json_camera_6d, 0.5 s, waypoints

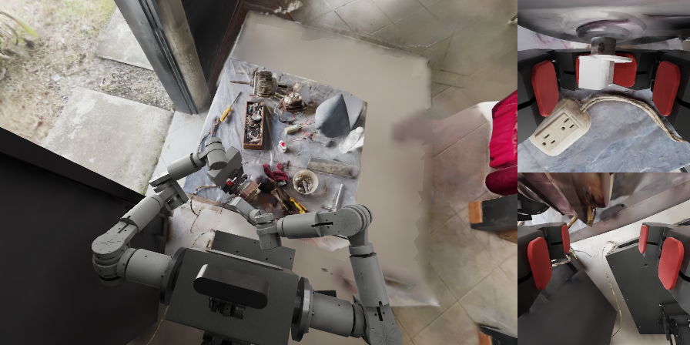R -88 200 1240, -24 11 97, 74 66 11, 106. L -136 59 1328, 8 38 92, -66 71 -24, 1. Camera 1303, 0 -30 -95
{"right": {"position": [-0.088, 0.200, 1.240], "rotation": [0.625, -0.744, 0.237, 0.745, 0.659, 0.106], "gripper": 0.106}, "left": {"position": [-0.136, 0.059, 1.328], "rotation": [0.749, 0.589, -0.303, -0.658, 0.714, -0.240], "gripper": 0.001}}

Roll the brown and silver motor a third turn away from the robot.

{"right": {"position": [-0.068, 0.188, 1.251], "rotation": [0.542, -0.820, 0.183, 0.816, 0.565, 0.117], "gripper": 0.106}, "left": {"position": [-0.141, 0.058, 1.328], "rotation": [0.827, 0.492, -0.272, -0.555, 0.789, -0.263], "gripper": 0.000}}
